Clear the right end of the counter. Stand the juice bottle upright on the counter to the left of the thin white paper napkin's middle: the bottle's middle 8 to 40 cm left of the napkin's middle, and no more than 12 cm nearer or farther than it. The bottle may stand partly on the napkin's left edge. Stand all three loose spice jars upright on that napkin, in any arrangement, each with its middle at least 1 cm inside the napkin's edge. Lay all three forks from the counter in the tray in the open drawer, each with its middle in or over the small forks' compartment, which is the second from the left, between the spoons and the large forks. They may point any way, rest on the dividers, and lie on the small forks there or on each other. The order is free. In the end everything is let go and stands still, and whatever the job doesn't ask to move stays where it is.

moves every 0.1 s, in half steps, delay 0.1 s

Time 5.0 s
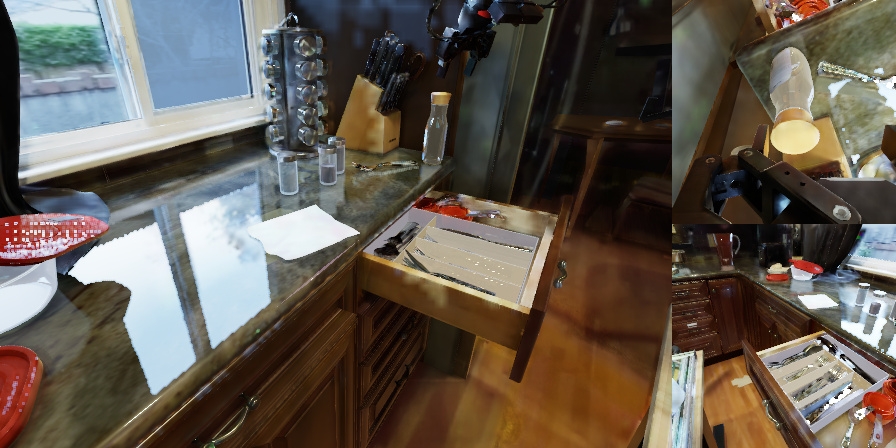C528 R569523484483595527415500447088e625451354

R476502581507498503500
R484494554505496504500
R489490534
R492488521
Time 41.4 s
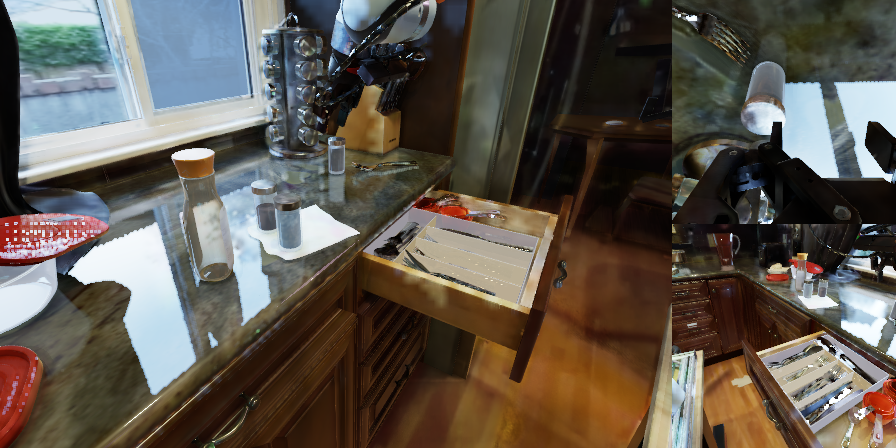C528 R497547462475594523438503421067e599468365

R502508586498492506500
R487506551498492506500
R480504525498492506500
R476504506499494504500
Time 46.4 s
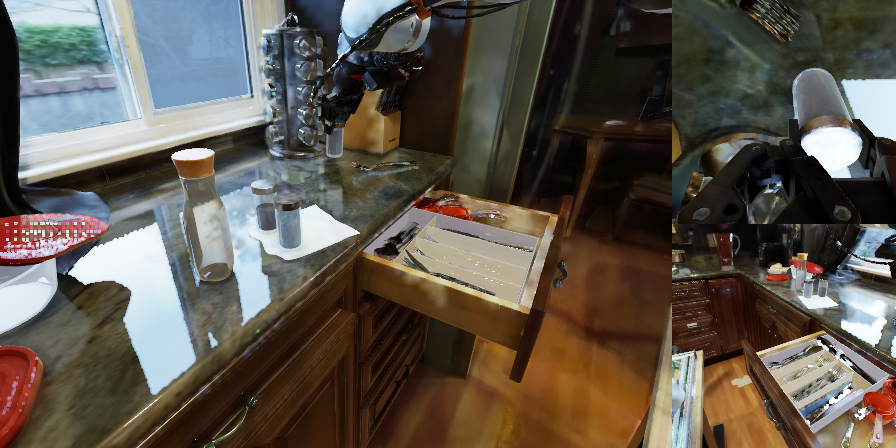C528 R498551474473594520440500420044e596477372

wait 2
R497500480
R496498460
R491498422
R484494394
R480494358
R484492336
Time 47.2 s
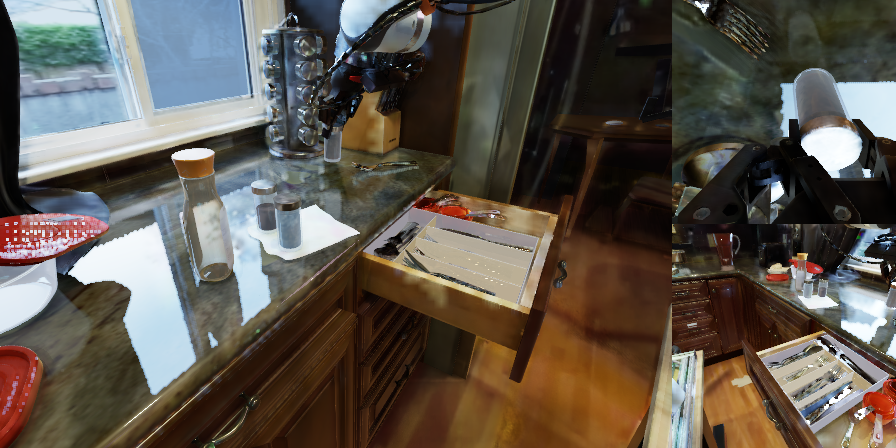C528 R496552464473594518440498420044e597472368

R489494325
R494492321506500500490
R498492322506500500490
R499492327507500503490
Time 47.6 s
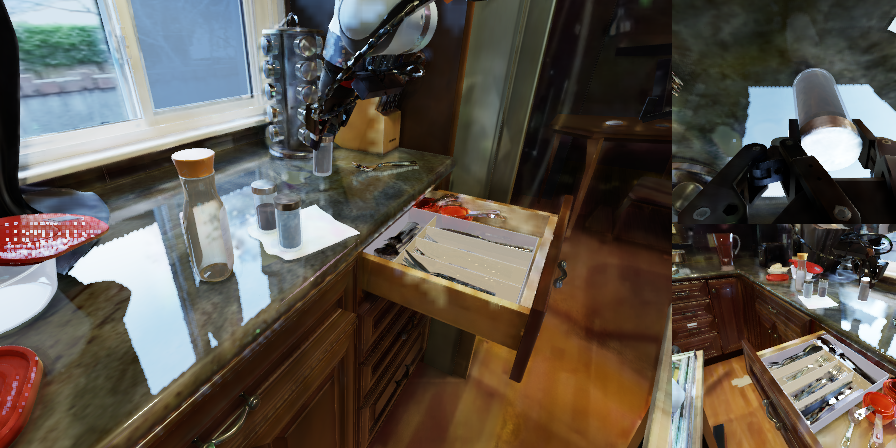C528 R491551438473595517440498420044e601462356

R498494333507500503490
R496498340507498503490
R497514366504498500490
R499530395
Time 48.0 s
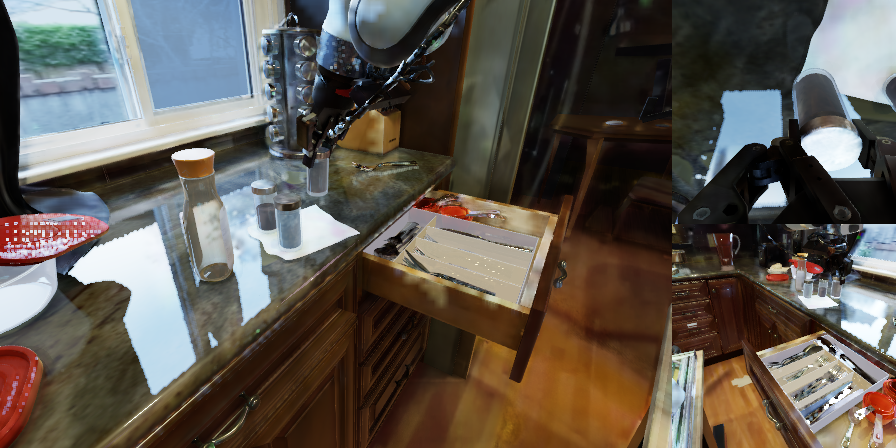C528 R490552411474595517440498420044e606455346

R501540441503498497490
R500546477503500497490
R496536499
R489526511506498500490
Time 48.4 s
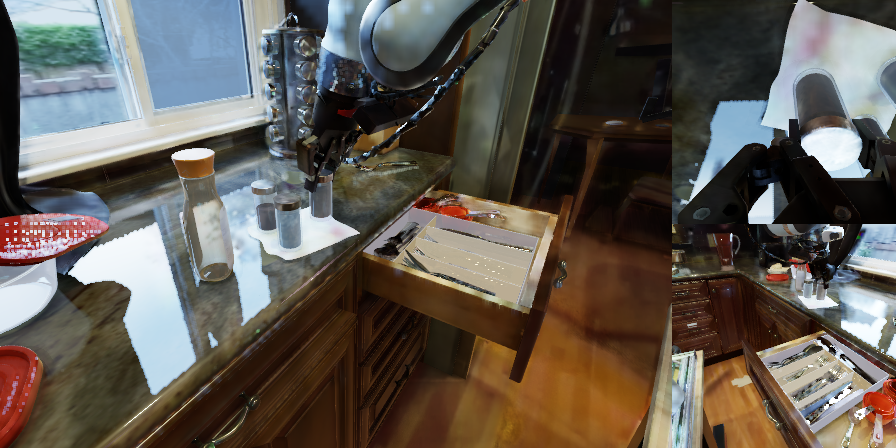C528 R492558399477596515440498420044e608453342

R482514515506498500490
R477508515507498503490
R477504517507498503490
R475502516507498503490
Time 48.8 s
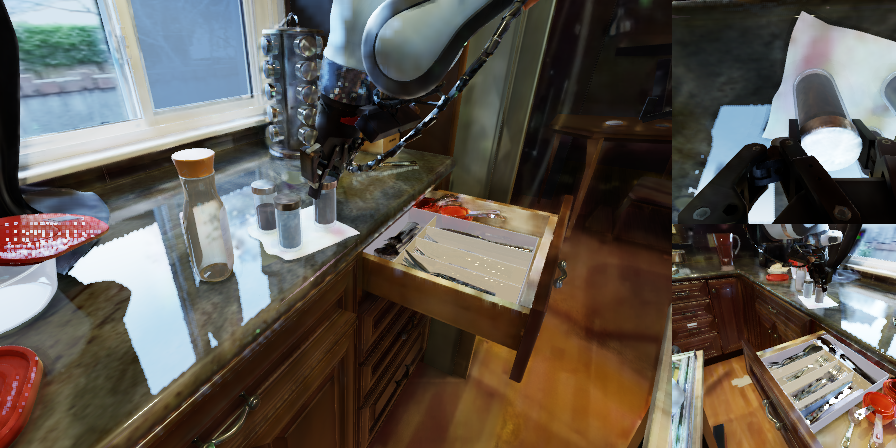C528 R494560398478596515440499420044e607453342

R475502516507498503490
R475502516507498503490
R477502515505498504490
R479500511
R484498509
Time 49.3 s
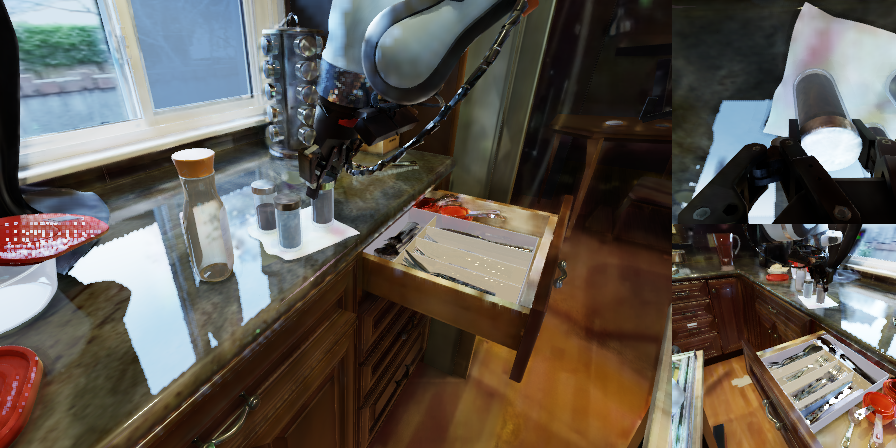C528 R492561400477596517440500420044e607454343

R490498505
R495496502
hold
hold
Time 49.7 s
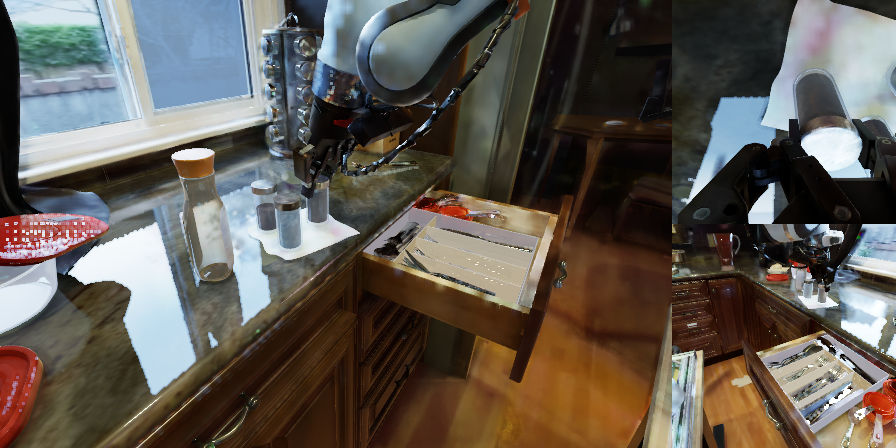C528 R490561401476596517441500420044e605454343

R504500500
R505500498
R505500498
R505500498
R505500498
R505500498
R505500498
R505504498
R506508496
R506508496499500497524
R506508496499500497524
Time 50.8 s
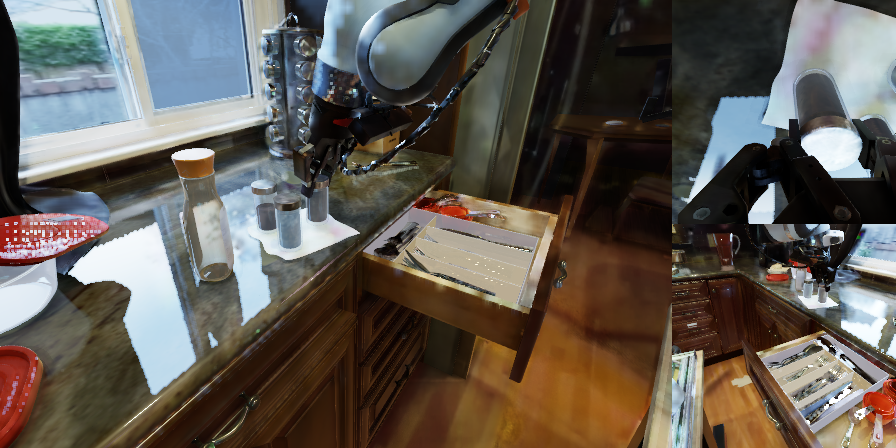C528 R490561401476596517440500420044e605454343

R506484496499500497524
R508462495499500497517
R511438498499500497509
R516416502
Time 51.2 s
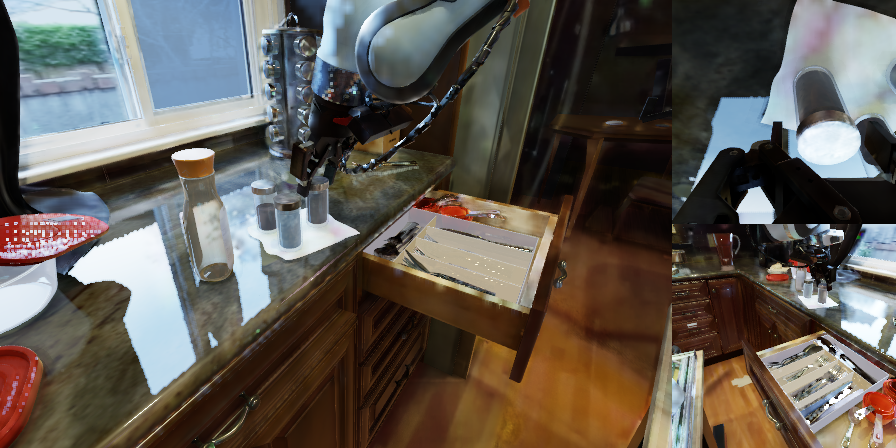C528 R490559401476596517440500420067e606454343

R531426531499494497500
R544446559500490496500
R562480598499476491500
R571508625499464487500
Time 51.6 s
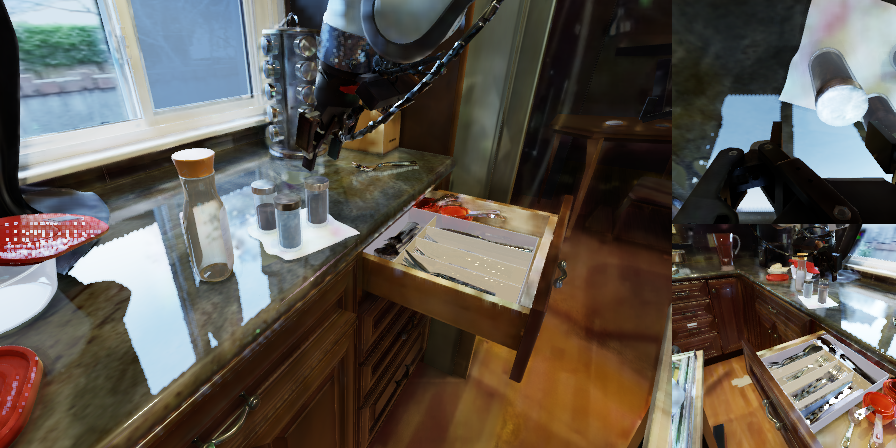C528 R494549406477595519442502418068e610452343

R575524641497450484469
R572532651498440482469
R562536653499434480471
R556538653499430480481
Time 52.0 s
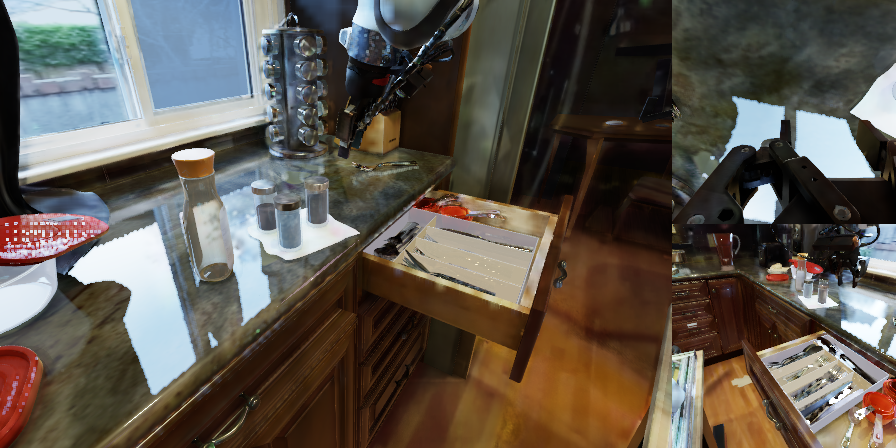C528 R508550428482597516462508408051e611453349

R551538654499428480490
R549538655499426480500
R547538659498430482500
R545538660497432484500
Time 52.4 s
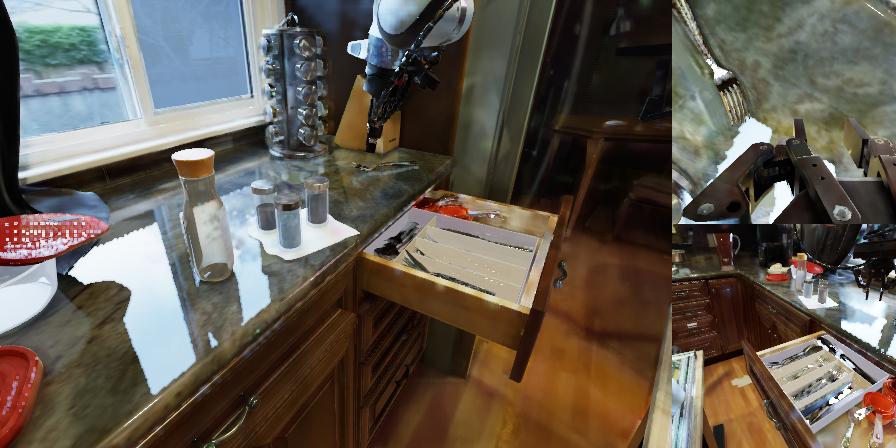C528 R520555452489599512497512401036e608459359

R539536651497442486500
R534534643498450489500
R519530616498466495500
R508524593496478499500
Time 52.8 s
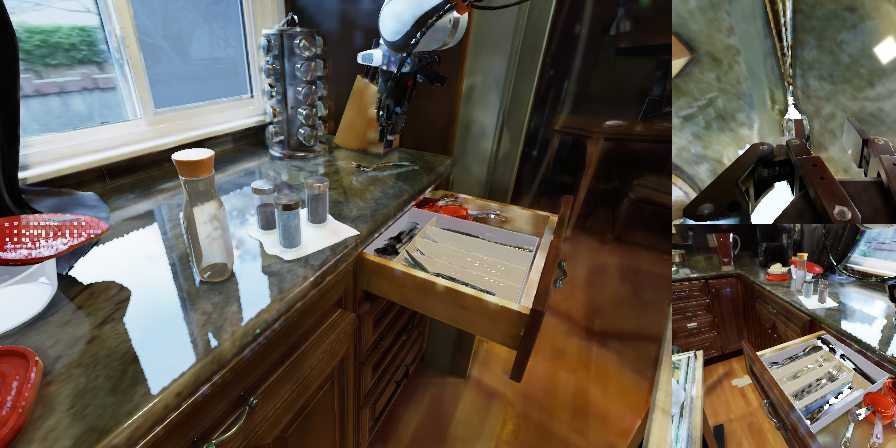C528 R530559471494599510522511403036e606468371

R494518555497486501500
R481510527497490501500
R476506508497492503500
R475502497497494503500
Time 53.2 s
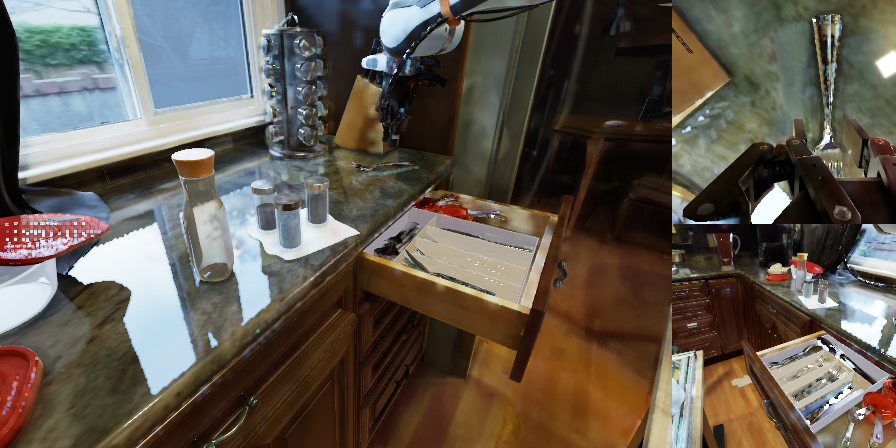C528 R535561483496599510529511405036e605475378

R480502497497494503500
R482504496497494503500
R484506496497496503500
R488506498
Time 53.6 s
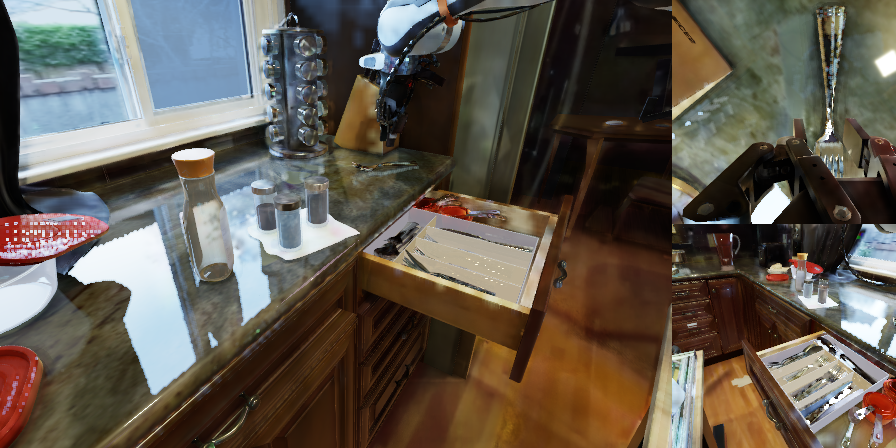C528 R533561483495599509531511405036e604476379

R494504500
hold
hold
hold
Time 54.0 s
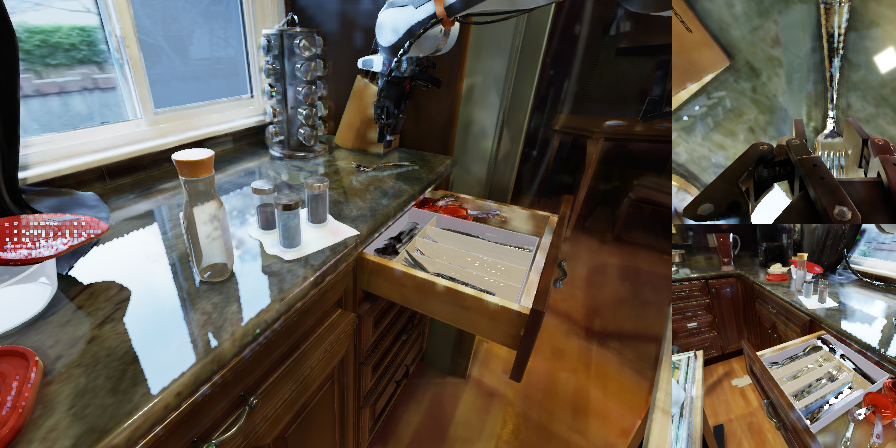C528 R531562483493599508531510406036e603478379

hold
hold
hold
hold
